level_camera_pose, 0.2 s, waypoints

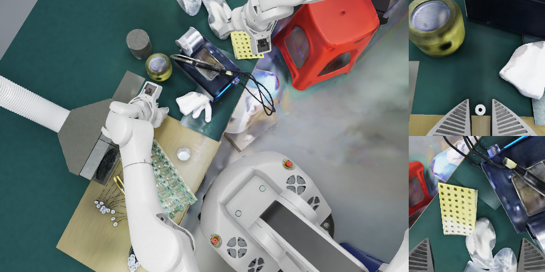R 113 884 493, -8 94 33, -97 1 -25, 119. L -151 1052 286, 16 93 34, 91 0 -42, 28. Camera 1074, 0 98 17, 100 0 0
R528721373492594533403501475119 L462763321516593534591500458028

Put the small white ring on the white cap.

R528721373492594533403501475120 L462765322515593534590500457030
